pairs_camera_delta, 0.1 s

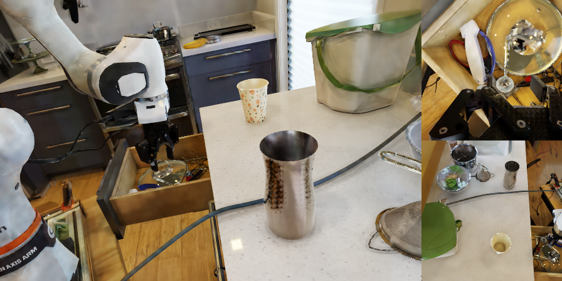R -138 63 760, 5 85 53, 57 -46 68, 61. Camera 373, -16 -85 -50

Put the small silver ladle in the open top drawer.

position x=-9 y=-46 z=-26 rotation rx=+3.6 ry=+0.8 rz=+0.6 grip=+27
